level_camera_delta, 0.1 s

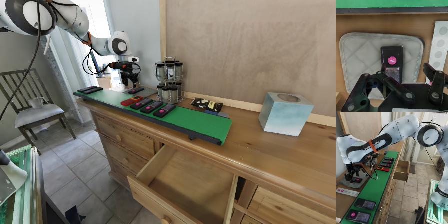R -285 282 945, 1 100 1, -83 0 56, 80. Camera 335, -2 47 88, 100 4 0

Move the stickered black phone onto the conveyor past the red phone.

R531492505499498502499
